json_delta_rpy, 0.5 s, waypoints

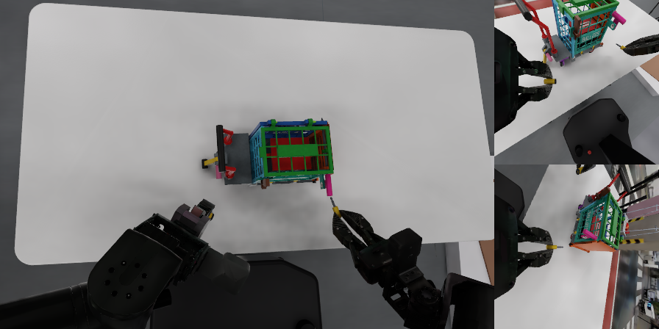R 304 -159 72, 66 23 -71, 33 -94 0, 12. L 314 149 82, 23 -30 -93, -82 45 -35, 15. Camera 300 194 843, 15 -18 -97, -3 -98 18

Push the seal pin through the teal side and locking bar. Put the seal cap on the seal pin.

{"right": {"position": {"x": 33.0, "y": -5.1, "z": 30.5}, "rotation": {"roll": -0.5, "pitch": -0.2, "yaw": 34.2}, "grip": 0.00}, "left": {"position": {"x": 7.7, "y": -117.4, "z": 30.3}, "rotation": {"roll": -9.3, "pitch": -12.3, "yaw": 16.8}, "grip": 0.00}}
